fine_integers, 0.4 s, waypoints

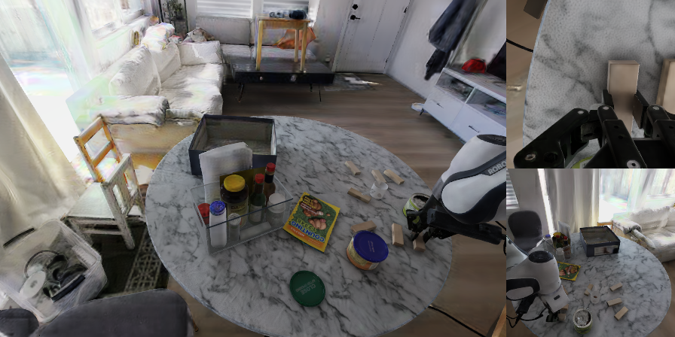R 383 -226 21, -1 -1 -100, 86 50 -1, 24. Camera 370 452 604, 59 -51 -63, -62 -78 6
38253,-22552,2134,-15679,-27221,203,2435

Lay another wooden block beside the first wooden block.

38410,-22246,1758,-15742,-27191,-40,40
